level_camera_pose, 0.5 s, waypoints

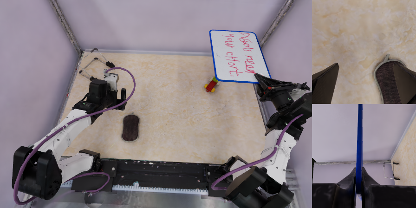R 391 522 409, -16 2 99, -2 100 -2, 3. L -199 734 430, 22 67 71, 97 -5 -25, 87. Camera 861, 0 87 49, 100 0 0
R598630352484502599498600498003 L450683357522567571597495475087

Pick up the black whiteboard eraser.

R598630352484502599498600498000 L463700335518577562598480496088
